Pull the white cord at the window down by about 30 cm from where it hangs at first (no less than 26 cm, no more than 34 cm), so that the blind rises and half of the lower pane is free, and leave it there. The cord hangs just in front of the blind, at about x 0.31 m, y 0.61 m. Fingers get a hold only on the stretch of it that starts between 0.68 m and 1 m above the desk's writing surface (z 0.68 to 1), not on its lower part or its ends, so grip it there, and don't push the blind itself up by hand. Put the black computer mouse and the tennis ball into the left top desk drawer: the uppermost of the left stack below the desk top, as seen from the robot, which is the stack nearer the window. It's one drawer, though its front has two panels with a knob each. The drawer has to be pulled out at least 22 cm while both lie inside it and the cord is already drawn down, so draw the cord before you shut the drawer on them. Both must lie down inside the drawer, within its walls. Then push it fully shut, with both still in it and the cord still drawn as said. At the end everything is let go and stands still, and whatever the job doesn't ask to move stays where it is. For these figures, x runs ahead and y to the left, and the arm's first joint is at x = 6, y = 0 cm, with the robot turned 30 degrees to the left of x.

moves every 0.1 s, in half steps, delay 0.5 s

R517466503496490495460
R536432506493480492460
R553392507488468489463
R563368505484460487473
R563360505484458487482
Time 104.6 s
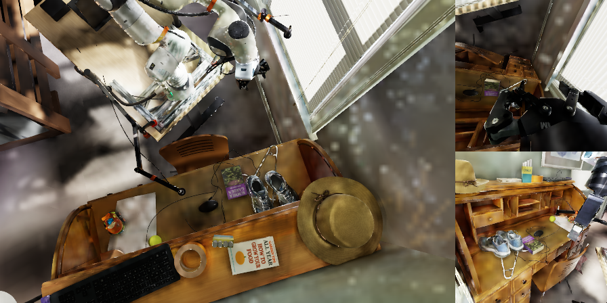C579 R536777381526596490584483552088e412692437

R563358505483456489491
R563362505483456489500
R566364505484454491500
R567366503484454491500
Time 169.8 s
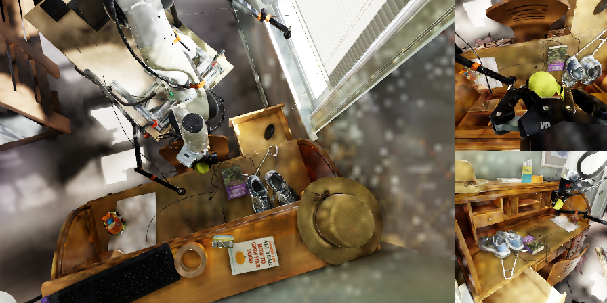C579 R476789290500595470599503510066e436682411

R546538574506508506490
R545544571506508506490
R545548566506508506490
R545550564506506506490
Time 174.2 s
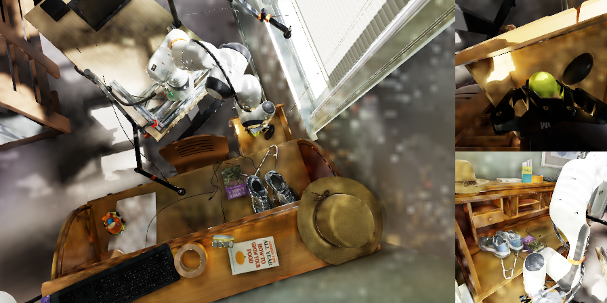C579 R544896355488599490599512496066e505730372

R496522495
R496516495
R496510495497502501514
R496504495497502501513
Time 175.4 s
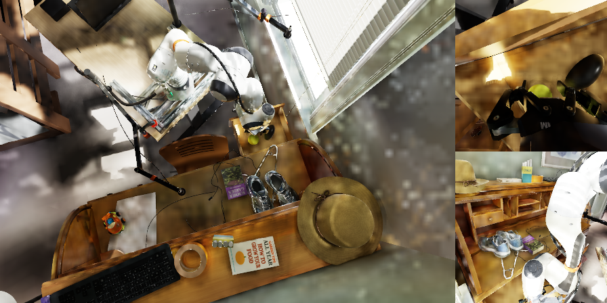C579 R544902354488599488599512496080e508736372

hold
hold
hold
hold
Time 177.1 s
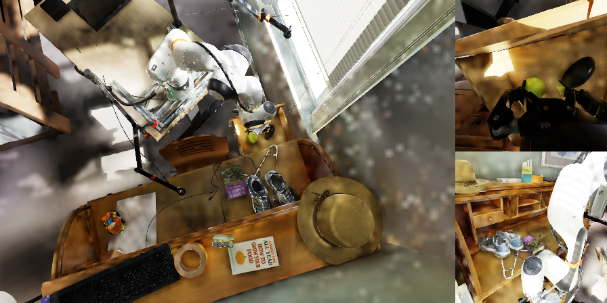C579 R546895355487598488599514507080e504729372

R457462590497468517460
R462478584485468515461
R467494580471464511470
R470504570459464507479
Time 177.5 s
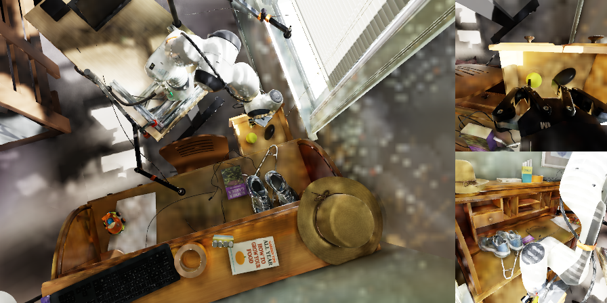C579 R544873365481598489593521531048e495713376

R475516557454466504488
R481526547452468503500
R490544531452468503500
R497560519455468503500
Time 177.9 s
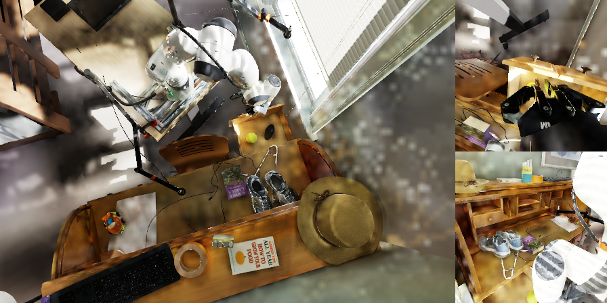C579 R539871380478596482585528546011e495708385

R507576504455468503500
R516584493453468502500
R522588480453468502500
R527590476453468502500
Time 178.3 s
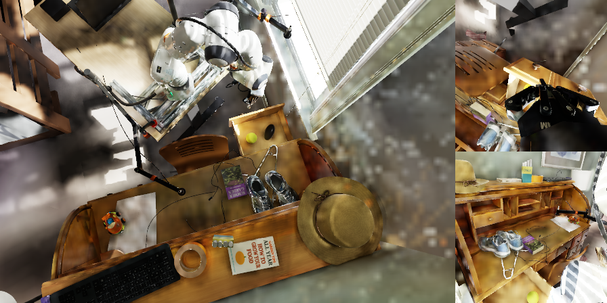C579 R535874389482590461576538552000e500710398

R534572455468478500500
R539554435479488500500
R544532412488496500500
R546514397493498501500
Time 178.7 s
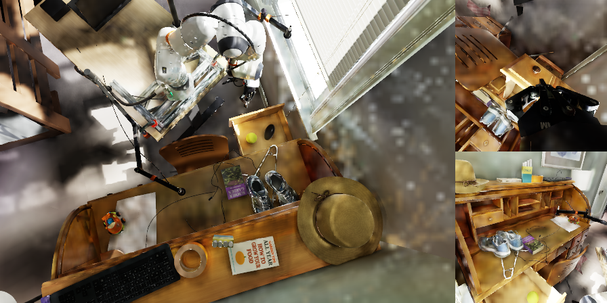C579 R532884392491577437565552555000e509721412

R539508414
R538504407
R541504402
R541504397
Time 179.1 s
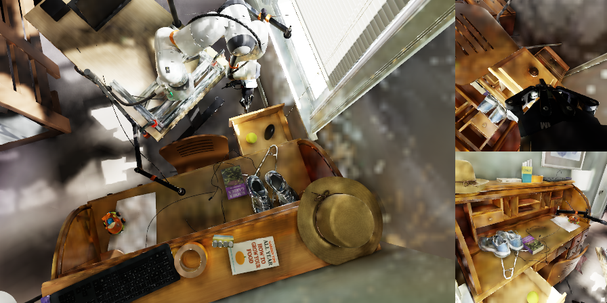C579 R534892386497569427560559554000e515732419

R544504392
R543504389
R542504391
R543504389
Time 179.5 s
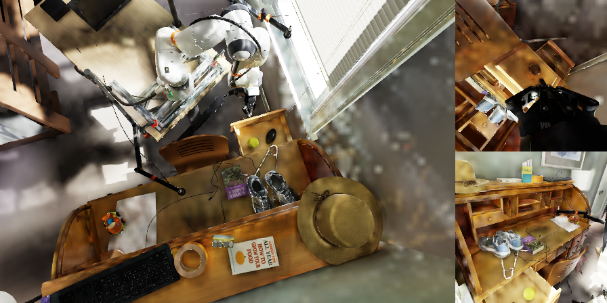C579 R538893373498567426561559553000e516734414

R544504387
R542504391
R543504389
R544506387
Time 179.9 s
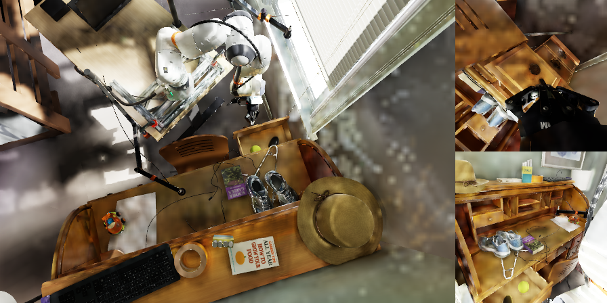C579 R541893362498568426561559553000e517735409

R543506389
R544506387
R543506394
R538506407
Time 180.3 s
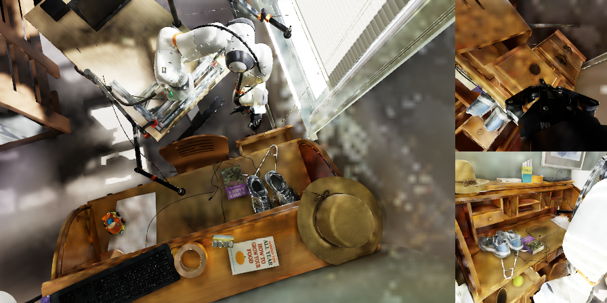C579 R545893348498568426561559553000e517737402

R537506417
R533506429
R530506439
R526506453
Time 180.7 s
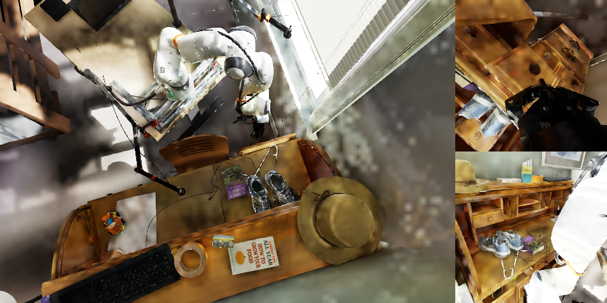C579 R549893335497568426561559553000e517739396

R524506456
R524506461
R523506458
R524504452
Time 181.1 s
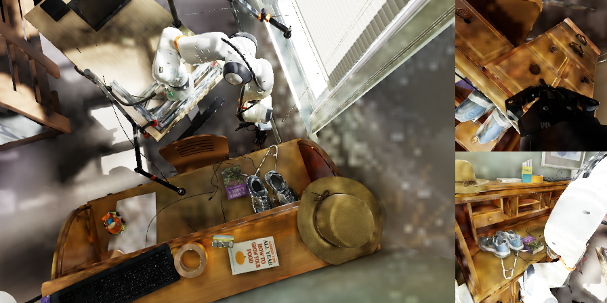C579 R552893325497567426561560552000e517741391

R526504446
R526502441
R527500439
R527500439
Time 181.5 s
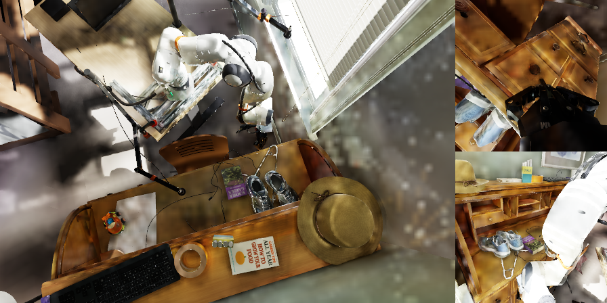C579 R552893323497568426561560553000e517742390

R527498439
R527498439495498502500
R525498438495498502500
R525498438495498502500
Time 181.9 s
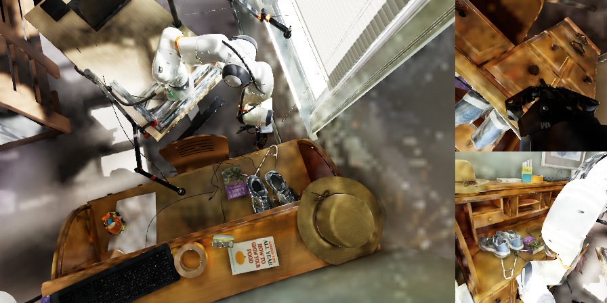C579 R553894323497569427560559554000e517742389

R525498438495498502500
R525498438494498503500
R525496438494498503500
R516494468494498503500
R506492497492498502500
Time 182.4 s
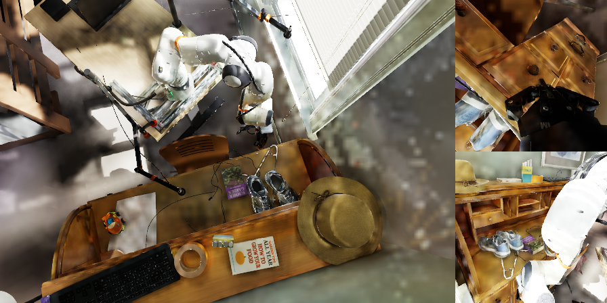C579 R553894323498569428560558554000e517742389

R502490505492498502500
R493486533492498502500
R485482560
R479478571
R481442579496500500540
R486406579497502501540
R490370572497502501540
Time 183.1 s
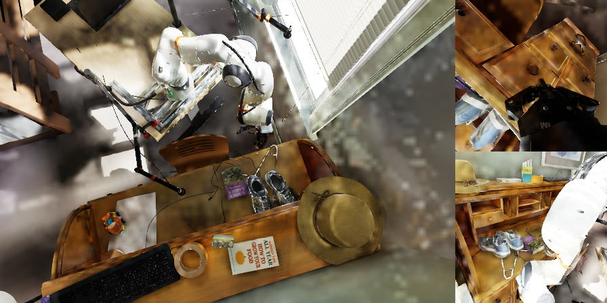C579 R553894324498569428560559554000e517742391

R491346566497504501540
R488342559498504503540
R484346557499504506540
R480388539498504508540
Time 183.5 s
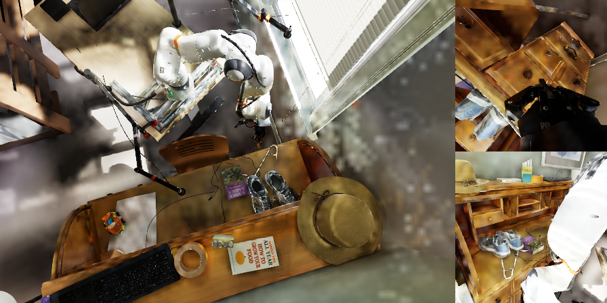C579 R551892335499568427559560555011e516736396

R478428522498502508540
R479462509498502508533
R481480501498504508524
R488486500498504508516
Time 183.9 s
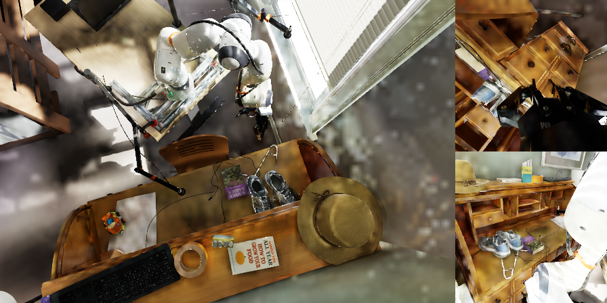C579 R552876343501568427561558554042e511724400

R494486499498502508507
R497486501499502506500
R500490500
R498494499
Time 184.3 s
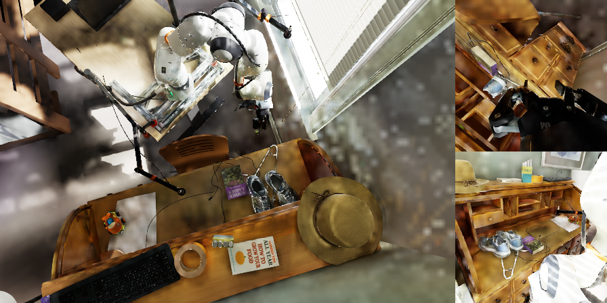C579 R551866347501568427561558555077e505714402

hold
hold
hold
hold
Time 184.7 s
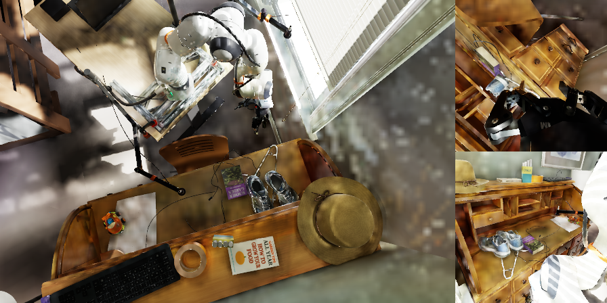C579 R550864347498567426560560553088e504713402

hold
hold
hold
hold
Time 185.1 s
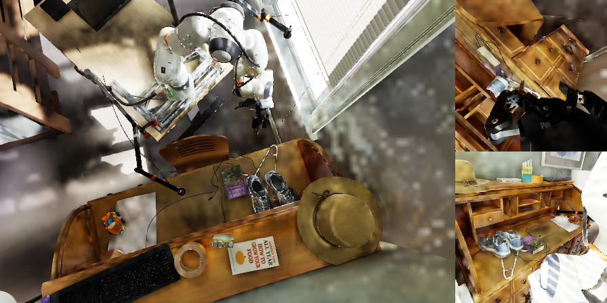C579 R550864347497567426559560553088e504713401

hold
hold
hold
hold
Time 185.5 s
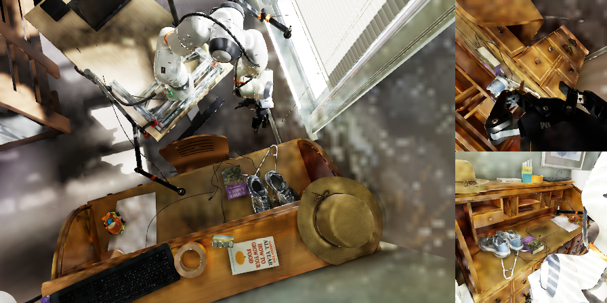C579 R550864347497568426559560553088e504713401

hold
hold
hold
hold
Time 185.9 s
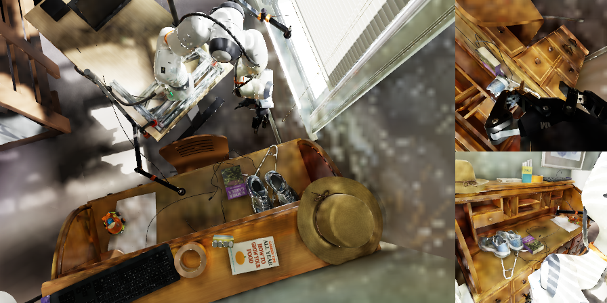C579 R550864347497568426559560553088e504713401

hold
hold
hold
hold
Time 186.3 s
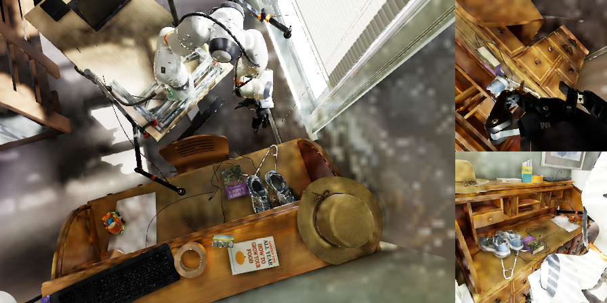C579 R550864347497568426559560553088e504713401

done
